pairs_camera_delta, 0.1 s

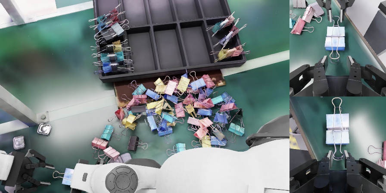R -174 280 846, -38 29 88, 17 -91 37, 23. L -321 258 840, 62 37 69, -15 92 -36, 40. Camera 936, 0 -37 -93

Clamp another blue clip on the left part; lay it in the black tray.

R: position x=-9 y=-1 z=-5 rotation rx=+0.0 ry=-1.6 rz=+0.6 grip=-22 | L: position x=+3 y=-1 z=+4 rotation rx=+0.3 ry=+0.2 rz=+0.3 grip=-1
